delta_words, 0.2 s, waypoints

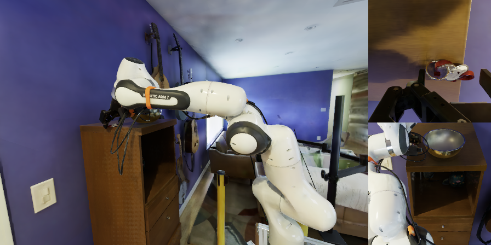R -354 86 721, -51 75 42, -53 11 -84, 73. Camera 695, 0 12 99, 100 4 0

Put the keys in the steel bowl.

R left 1 up 1 ccw 1 close 40
